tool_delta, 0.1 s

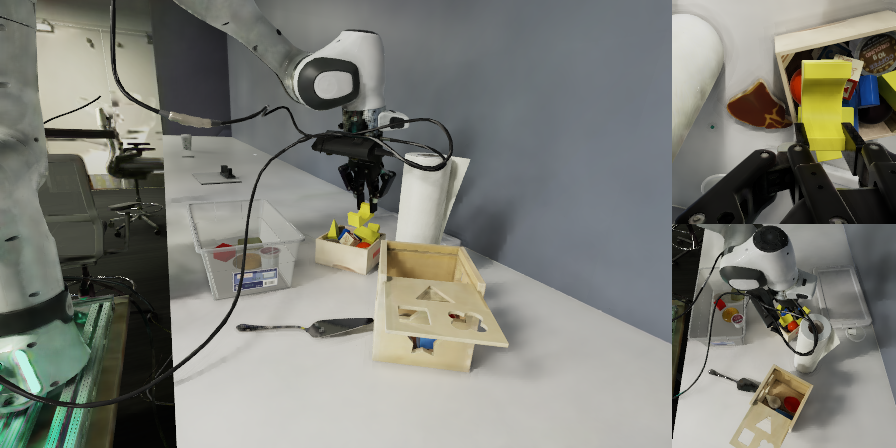R 80 199 760, 12 97 19, -79 -2 62, 30. Camera 351, 1 31 95, 100 -4 0

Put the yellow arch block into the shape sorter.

R533507454500499500470
